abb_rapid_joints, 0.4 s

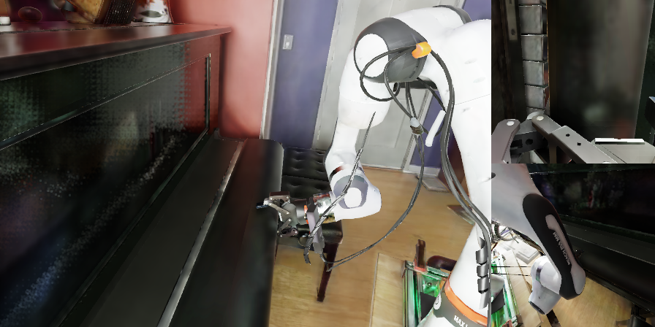R joints -18 34 -21 -140 121 103 -76, 498 -185 53, 89 32 -33, 32 10 94, 87. Camera 238 555 611, 36 -83 -43, -90 -43 8
MoveAbsJ [-18.2,33.8,-21.4,-140.2,120.7,102.9,-76.0], vmax, fine, tool0;
g_MoveTo 87.4;

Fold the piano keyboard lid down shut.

MoveAbsJ [-19.6,34.7,-22.0,-140.9,121.6,101.4,-77.9], vmax, fine, tool0;
g_MoveTo 87.3;
